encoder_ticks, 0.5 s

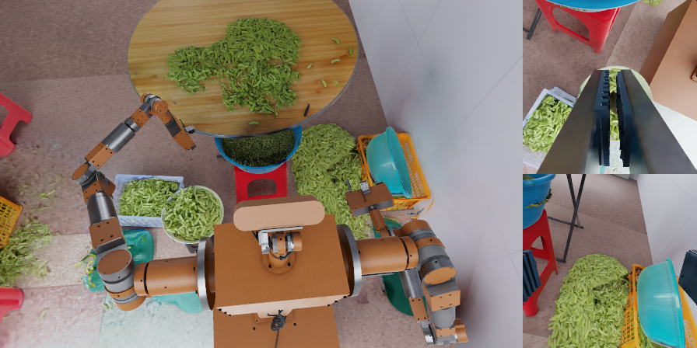R joints 69 -70 -83 -118 13 29 -8, 386 -398 -53, 93 -1 -36, 9 -96 28, 88. L joints -152 -63 154 -78 -77 86 18, 576 275 25, -4 -30 -95, -88 -44 18, 4. Camera -146 36 1105, 46 -3 -89, -9 -100 -2
2830,1253,1100,702,2191,2374,1960,88,318,1328,3797,1163,1166,3022,2249,4

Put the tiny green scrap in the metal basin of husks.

2827,1256,1101,705,2193,2369,1961,88,409,1307,3816,1207,1244,2931,2277,0
